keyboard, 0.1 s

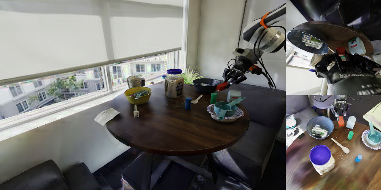R 465 293 802, -61 79 -7, 31 15 -94, 29. Camera 374, -3 37 93, 100 7 0

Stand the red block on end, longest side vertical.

> d1 r7 i2 q2 l3 x29
